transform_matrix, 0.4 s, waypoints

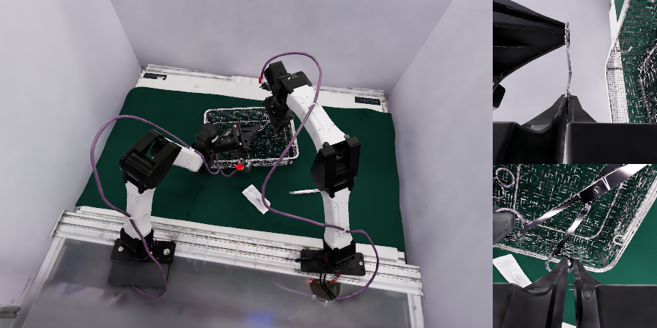R 409 -111 161, 27 12 -96, 42 -91 0, 6. L 414 -43 147, 30 -95 -2, -3 2 -100, 3. Camera -159 -41 932, 48 3 -88, 6 -100 0
right matrix: 0.869 0.416 0.268 0.409 0.398 -0.909 0.122 -0.111 0.294 0.001 -0.956 0.161; gripper: 0.006
left matrix: -0.953 -0.029 0.301 0.414 -0.301 0.017 -0.953 -0.043 0.023 -0.999 -0.025 0.147; gripper: 0.003

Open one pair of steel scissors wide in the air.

right matrix: 0.763 0.605 0.226 0.405 0.580 -0.796 0.173 -0.128 0.285 -0.001 -0.959 0.166; gripper: 0.000
left matrix: -0.997 -0.014 0.080 0.416 -0.080 0.014 -0.997 -0.037 0.013 -1.000 -0.015 0.153; gripper: 0.000
